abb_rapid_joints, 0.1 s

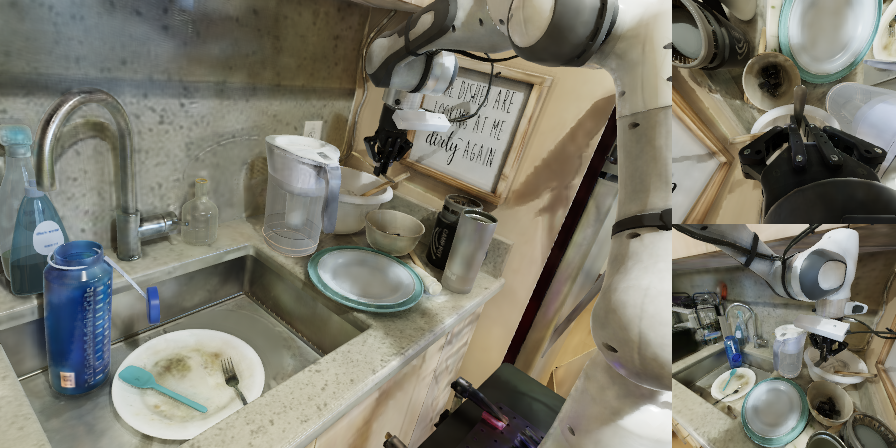R joints -11 25 -19 -93 10 124 -14, 626 -318 373, 10 -5 -99, 33 94 -1, 14. Camera 40 518 661, 58 -70 -41, -71 -69 17
MoveAbsJ [-11.3,24.8,-18.5,-93.4,10.1,123.8,-14.3], vmax, fine, tool0;
g_MoveTo 14.0;

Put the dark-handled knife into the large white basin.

MoveAbsJ [-16.2,44.5,-16.0,-64.4,13.2,111.3,-15.3], vmax, fine, tool0;
g_MoveTo 0.3;
